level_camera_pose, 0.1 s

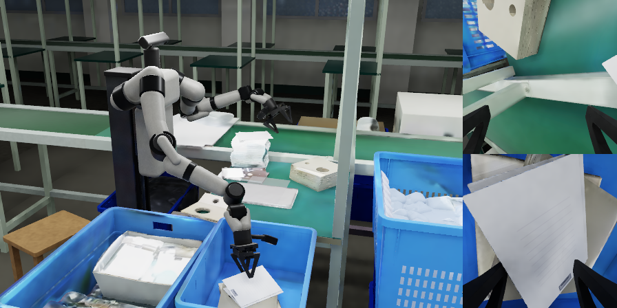R 50 866 1290, 14 90 -41, 26 -43 -86, 59. L 235 630 2093, 53 76 -38, -62 65 44, 88. Camera 812, 0 34 94, 100 0 0
R513717573514590459526457414059 L559658773553576462438565544088

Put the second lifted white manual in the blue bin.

R512710577513590459527457414060 L557662774553576463437564543090
